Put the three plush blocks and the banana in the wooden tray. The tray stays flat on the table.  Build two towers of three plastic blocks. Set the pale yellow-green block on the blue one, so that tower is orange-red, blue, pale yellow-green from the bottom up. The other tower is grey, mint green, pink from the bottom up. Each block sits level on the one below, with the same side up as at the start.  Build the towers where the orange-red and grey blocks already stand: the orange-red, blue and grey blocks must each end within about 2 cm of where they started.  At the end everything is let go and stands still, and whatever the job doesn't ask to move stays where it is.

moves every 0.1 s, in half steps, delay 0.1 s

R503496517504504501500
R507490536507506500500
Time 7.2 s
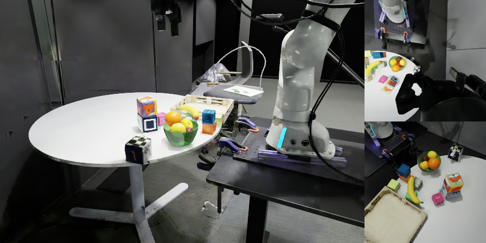C522 R493517447506596473464476410088e608444453

R515514581513514499500
R524538618516522498500
R532566642517528497500
R536586650516530498500
R539596650517530500500
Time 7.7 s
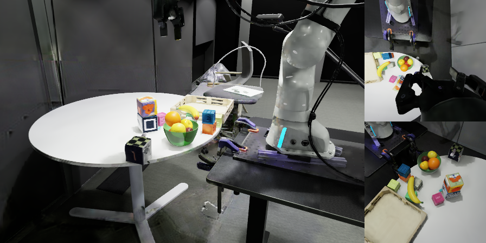C522 R495524466506597478454483413088e608444453

R539600645517528500500
R539602642517526500500
R535604640517526500500
R532608642517526500500
R530612641517526500500
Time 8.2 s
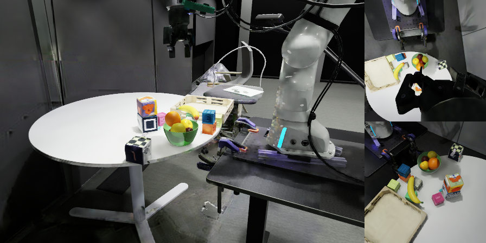C522 R502546495502599488437492423088e604444455

R527614642514526500500
R527614639514526500500
R527614639514526500500
R527616639516526498500
R527616639513526499500
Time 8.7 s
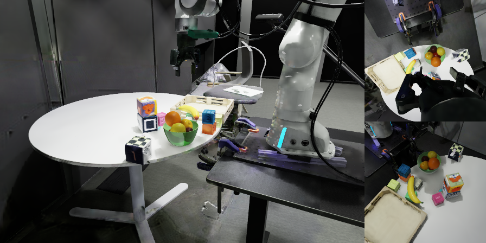C522 R506565518500600495427496432088e594444462

R525618638511526498500
R525620638507526497500
R522620638505526496500
R518618640502526497500
R514620640502524497500
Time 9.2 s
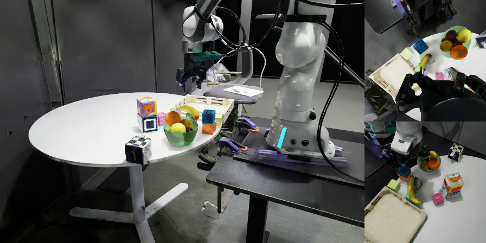C522 R513590543500600500415500447088e576449478

R507610621501520498500
R501600602500516500500
R494564566499510502500
R489532541499506504500
R487506520
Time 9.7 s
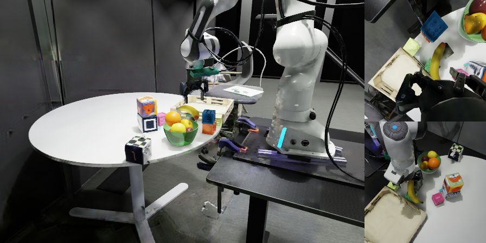C522 R516605557502600500411502454088e565456491

R488490511
R491486506
R492488504
R493490503
R497490501
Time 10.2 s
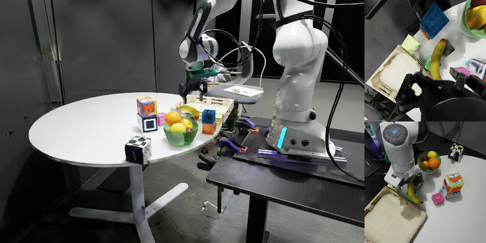C522 R514605559500600500411500455088e563457493

R500492500
R501494498
R501494496
R502496494
R502498494
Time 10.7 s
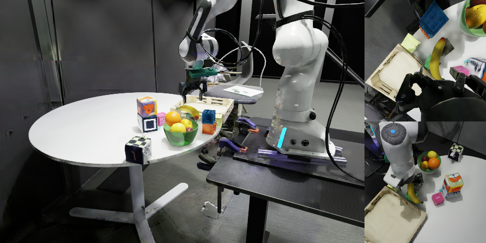C522 R514604559500600500411500455088e564457493

R504500493
R504502493
R504502493
R503500495
hold
hold
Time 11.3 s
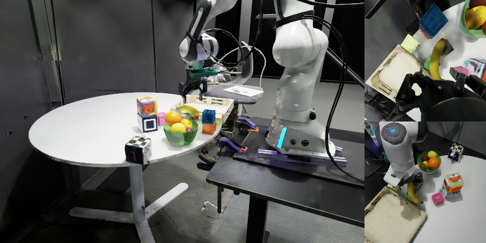C522 R514604559500600500411500455088e564457492

hold
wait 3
R496522502499496497500
R495544504499490497500
R494558505499490497500
R494572508501494498500
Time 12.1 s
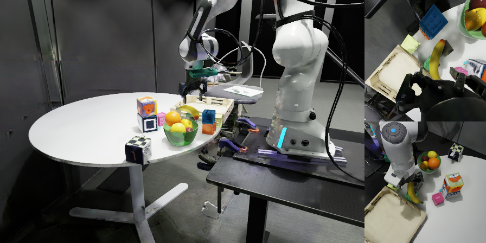C522 R514605557500600499412500453088e563457493

R494572513
R494568515
R493554517
R490542518
R488530518
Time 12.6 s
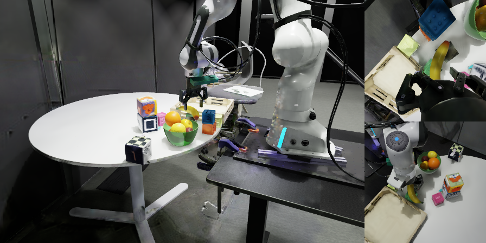C522 R515614557501600499412500452088e560461496

R487522520
R487520520
R488520518
R490520515
R492518512
